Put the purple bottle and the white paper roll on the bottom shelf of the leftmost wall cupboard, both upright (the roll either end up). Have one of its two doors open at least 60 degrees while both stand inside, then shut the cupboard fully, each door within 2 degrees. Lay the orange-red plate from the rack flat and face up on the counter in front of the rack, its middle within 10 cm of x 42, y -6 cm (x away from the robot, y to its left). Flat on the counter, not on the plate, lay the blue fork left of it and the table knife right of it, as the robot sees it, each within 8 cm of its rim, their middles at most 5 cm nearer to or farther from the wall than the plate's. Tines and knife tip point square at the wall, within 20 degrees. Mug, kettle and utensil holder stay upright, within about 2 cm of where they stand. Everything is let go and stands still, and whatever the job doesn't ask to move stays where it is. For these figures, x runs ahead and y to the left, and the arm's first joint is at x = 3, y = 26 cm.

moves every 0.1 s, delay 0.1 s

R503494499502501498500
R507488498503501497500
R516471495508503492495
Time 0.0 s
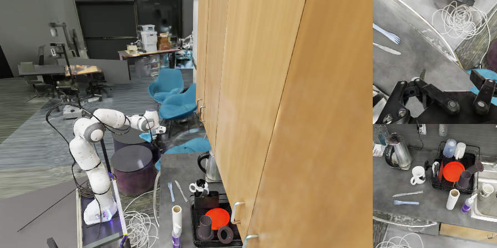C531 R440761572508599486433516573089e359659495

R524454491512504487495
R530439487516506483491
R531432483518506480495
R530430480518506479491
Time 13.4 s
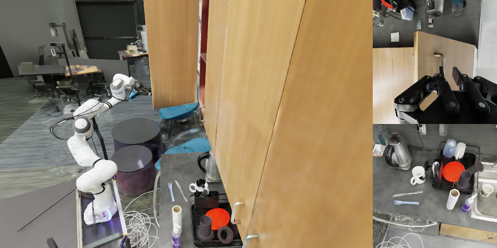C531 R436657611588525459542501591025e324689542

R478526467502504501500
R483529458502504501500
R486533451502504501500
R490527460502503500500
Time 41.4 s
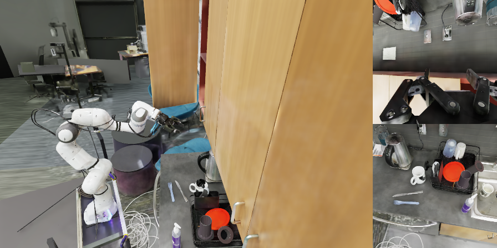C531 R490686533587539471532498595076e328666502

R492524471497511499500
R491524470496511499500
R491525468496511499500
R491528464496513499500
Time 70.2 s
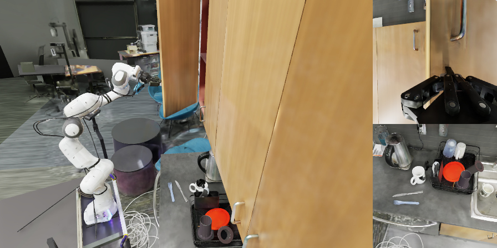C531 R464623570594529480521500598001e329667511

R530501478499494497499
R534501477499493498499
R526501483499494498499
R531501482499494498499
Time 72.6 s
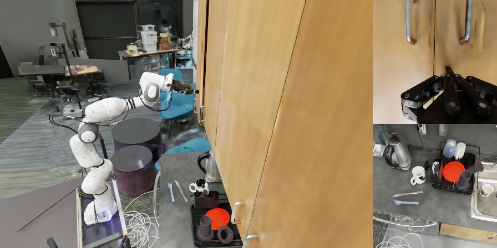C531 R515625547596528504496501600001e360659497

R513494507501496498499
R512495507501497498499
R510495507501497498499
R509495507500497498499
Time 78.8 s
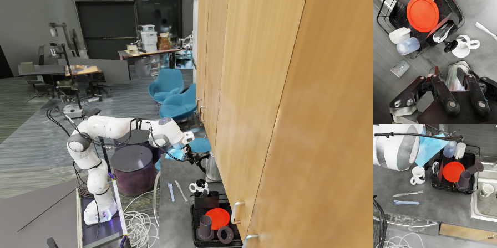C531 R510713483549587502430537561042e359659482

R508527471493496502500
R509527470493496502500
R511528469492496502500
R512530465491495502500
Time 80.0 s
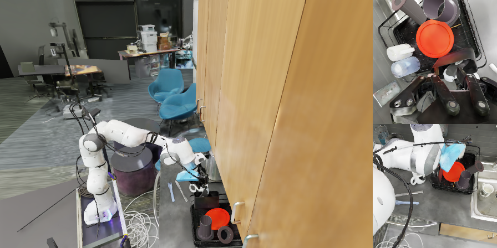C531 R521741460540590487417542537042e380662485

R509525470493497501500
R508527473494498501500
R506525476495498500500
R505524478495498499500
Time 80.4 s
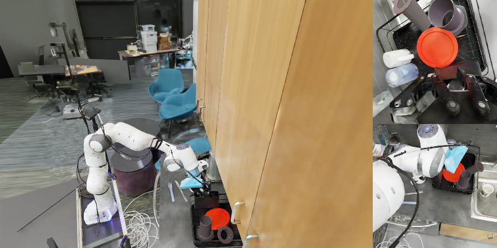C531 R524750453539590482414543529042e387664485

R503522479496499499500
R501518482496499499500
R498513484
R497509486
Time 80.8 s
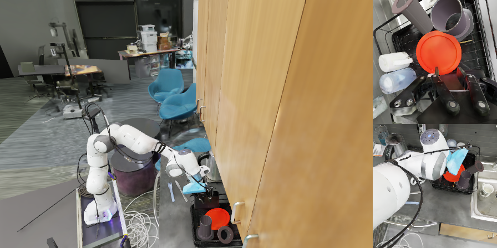C531 R527757450539589478413544524042e392666486

R496507487499501499500
R495506487
R495506487499501499500
R495507487
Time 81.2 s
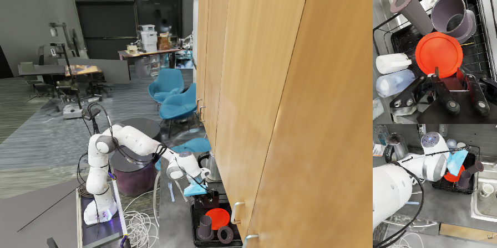C531 R528760449539589477413544522042e394667486

R495506487499501499500
R494504488
R493501490
R493499491
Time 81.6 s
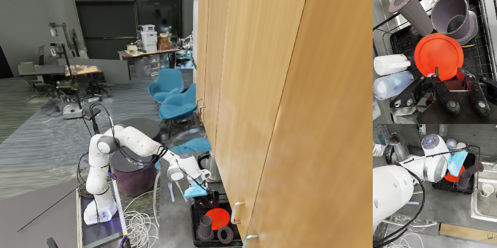C531 R529763448539589476413544521042e396668486

R492497491
R492497491
R492497491
R492497492
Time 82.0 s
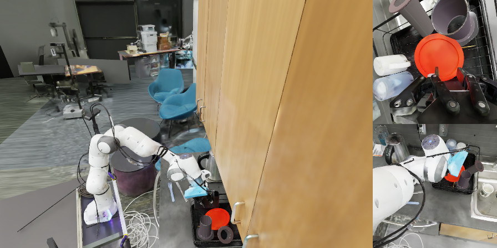C531 R529763447540588475413545521042e396668486

R492498496
R493498500
R493498503
R495498503
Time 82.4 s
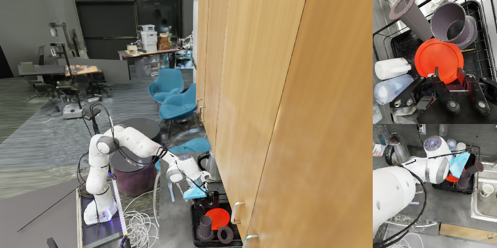C531 R528763445540588475414545522042e395668486

R497498503
R499499503
R500500503
R501501502
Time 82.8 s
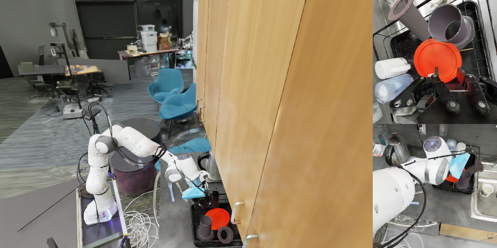C531 R526762445540588476414545522042e394667485

R501501502
hold
hold
hold
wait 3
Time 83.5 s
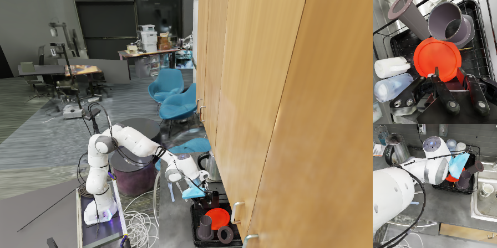C531 R526762446540588476414545522042e394667485

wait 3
R502504500
R502507500
R503516500501500502500
R504525500
R505533501
R507538500502500502500
R507541499
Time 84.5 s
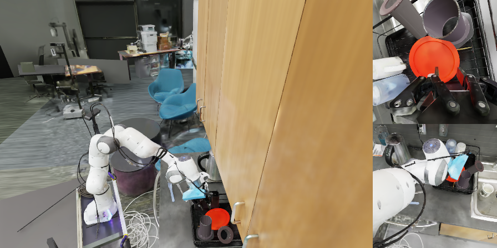C531 R526767446538589476413543522042e396669486

R506539498
R506529497
R505525497
R504521498
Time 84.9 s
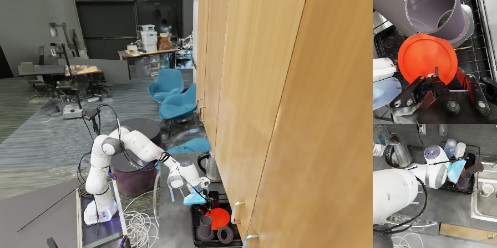C531 R527778447537590476412542522042e401672486

R504519498
R503517498
R503516498
R503514498
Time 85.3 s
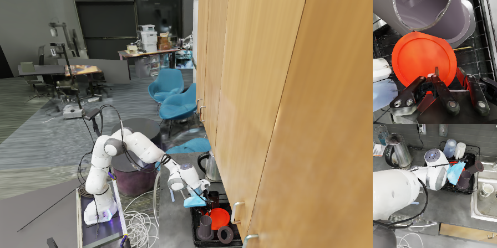C531 R527782447537590476412542522042e404673486

R503514498
R503513498
R503513498
R503512498
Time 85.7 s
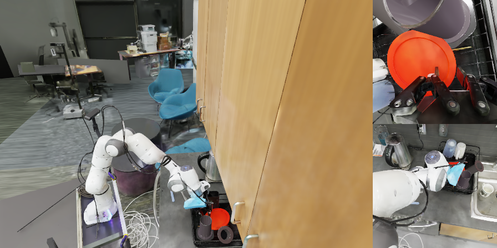C531 R527785447537590476412542522042e405674486

R503509498
R502507497
R502506497
R502506497
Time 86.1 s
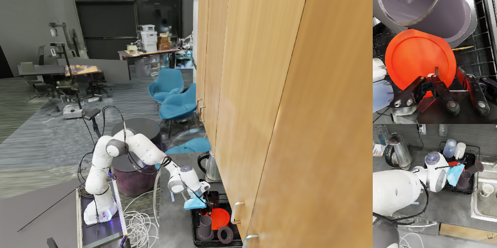C531 R527786447537590476412542522042e406675486

R502505497
R502503498
R502501499
hold
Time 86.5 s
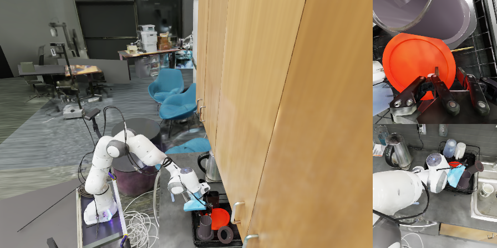C531 R527788446537590477413542524042e407675486

hold
R501498500
hold
hold
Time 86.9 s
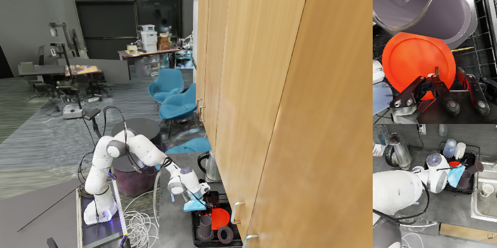C531 R527788446537590477412542523042e407675486

hold
hold
hold
hold
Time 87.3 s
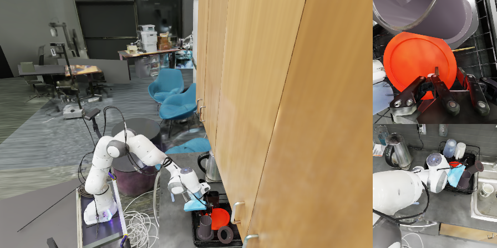C531 R528788446538590477412543523042e407675486

R499500500500500501460
R499500500500500501460
R499500500500500501461
R499501500500500501471
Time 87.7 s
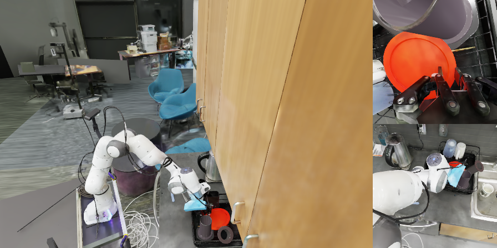C531 R528787446538590477413543523025e407675486

R498502500500500501480
R498503500500500501486
R498503500500500501486
R498503500500500501486
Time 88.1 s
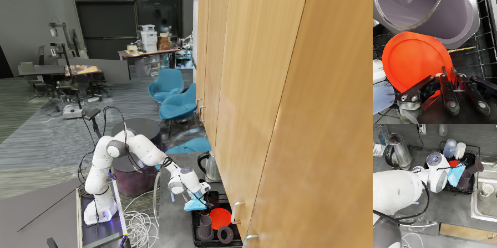C531 R528787446538590477413543523015e407675486

R498503500
R498503500
R498503500
R498503500
R498499500
R498496500
R498486500
R498475500
R498457500
R499439500
R499426500
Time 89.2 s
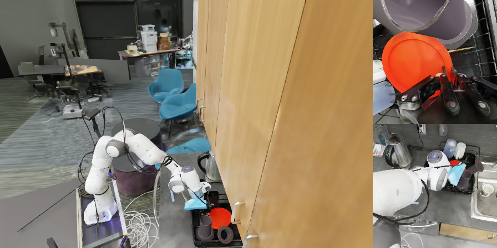C531 R528784446536591478412541523014e405674485

R498420501
R497432501
R497446501
R498466500
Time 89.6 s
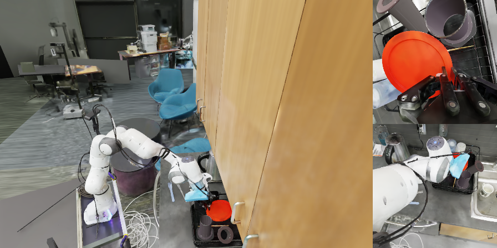C531 R528766446536591478412541524014e398670485

R499480499
R500488498
R500490498
R500489498
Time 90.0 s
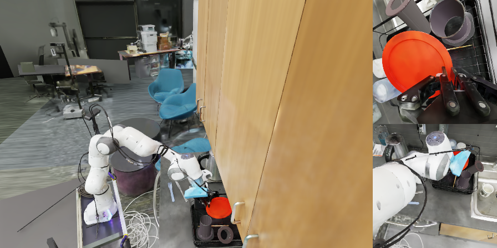C531 R528761446536591479412541524014e395668485

R501490499
R500491499
R500493500
R499497500
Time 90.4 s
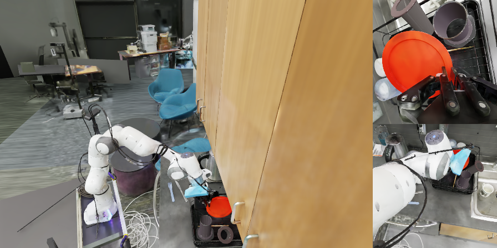C531 R528759446537590477412542522014e395668485

hold
R499502501
R499503501
R499503501
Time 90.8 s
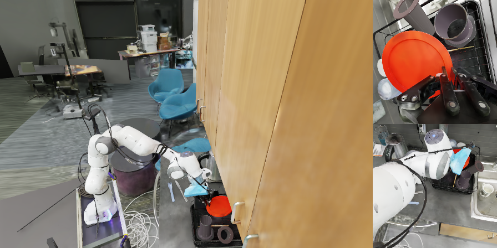C531 R528758446538590477412542523014e394667484

R499503500
R499502500
R499502500
hold
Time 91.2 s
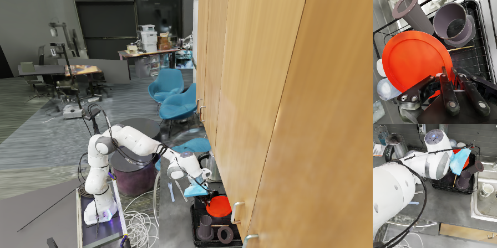C531 R528759446537590477412542523014e394667484

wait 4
R495495500
R489490499501500501490
R473476499502500503490
R458462499504500504490
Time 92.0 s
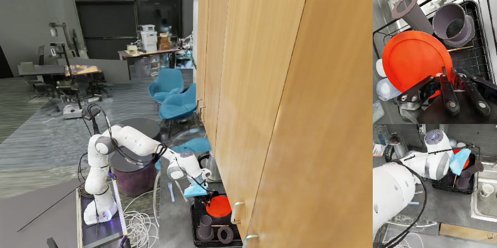C531 R527758446537590477412542523014e393667484

R444454500505500505490
R435452501506499506490
R433465504506498505490
R435479507505497505490
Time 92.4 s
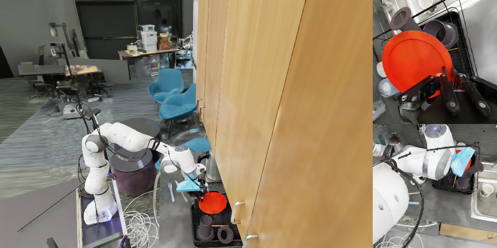C531 R514747445532593480411536527014e381663483

R444491508504497504490
R448504510504497504490
R450512510503497503490
R449516510503497503490
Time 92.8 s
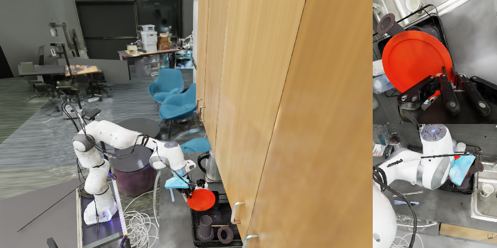C531 R501743447529594484410532528014e368660482

R448518510503498503490
R449518510504498502490
R449518511504498502490
R461512509503499500490
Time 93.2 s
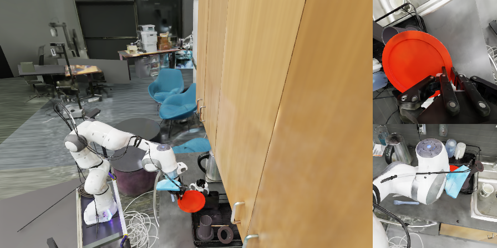C531 R485749450524596487408527528014e357659481

R462513509503499500490
R462514509503499500490
R458517509503499500490
R468512507
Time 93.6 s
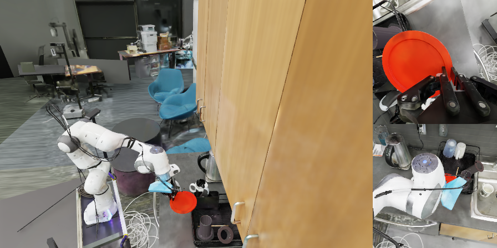C531 R475754452522597490407524528014e349659481

R472518508502500499490
R475523509503500499490
R478528509
R485535509503500498490
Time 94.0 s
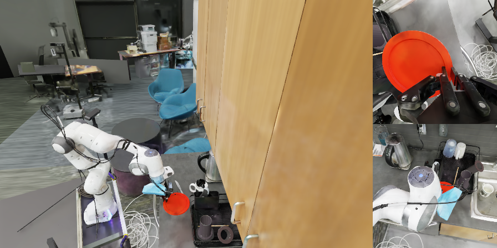C531 R464761455518598492406520528014e342660481

R492540508502500498490
R498544508502500498490
R502533504
R506536501
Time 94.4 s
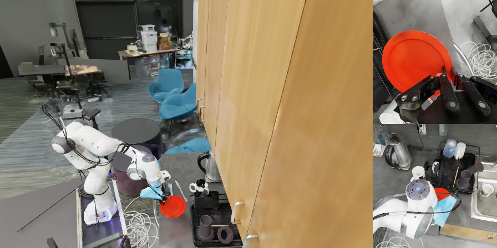C531 R460771458518598494406519528014e342660481

R508539500502501498490
R509545501
R508538501
R509536501
